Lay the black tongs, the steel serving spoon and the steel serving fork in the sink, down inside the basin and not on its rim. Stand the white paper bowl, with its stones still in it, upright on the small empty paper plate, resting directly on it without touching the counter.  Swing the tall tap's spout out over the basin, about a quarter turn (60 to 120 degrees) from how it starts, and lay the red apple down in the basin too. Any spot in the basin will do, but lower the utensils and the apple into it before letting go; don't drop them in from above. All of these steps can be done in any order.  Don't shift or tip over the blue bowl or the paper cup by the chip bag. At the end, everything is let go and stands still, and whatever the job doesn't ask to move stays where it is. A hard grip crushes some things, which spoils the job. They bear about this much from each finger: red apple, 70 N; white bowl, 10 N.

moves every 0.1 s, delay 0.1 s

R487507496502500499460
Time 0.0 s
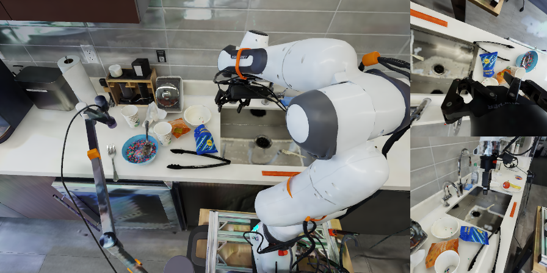C552 R526678421479597488404477484088e563572319

R475514492505499498460
R472515491506500498460
R467520487507500497460
R467521485507500497460
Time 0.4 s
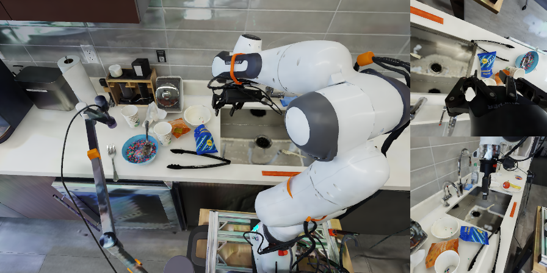C552 R518682420480598491404479481057e562572318

R468522485508501496467
R467524484508501496476
R468525483508500496486
R469525484508500496495
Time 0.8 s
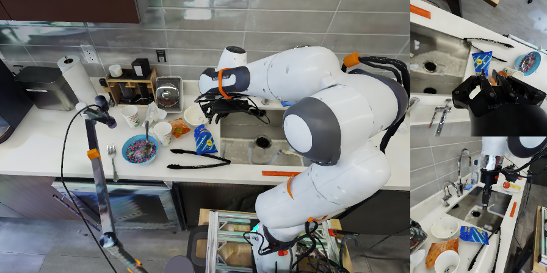C552 R507689415483598497404482479023e560572318

R470527485507500496500
R469529485507500496500
R470529486507500496500
R469530486507500497500
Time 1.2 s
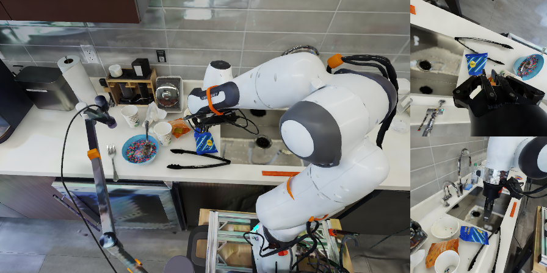C552 R496696410486599503404487477024e558573319

R469530485506499497500
R469529485506499498500
R468529484506499498500
R467530484506500498500
